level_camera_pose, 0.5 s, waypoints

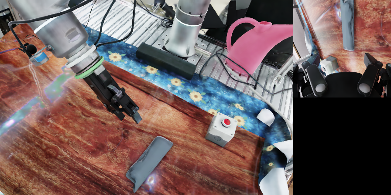R 20 554 337, 61 71 -35, -52 69 50, 81. Camera 692, 10 79 60, 99 -12 0
R505639334561571465448569550081

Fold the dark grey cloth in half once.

done
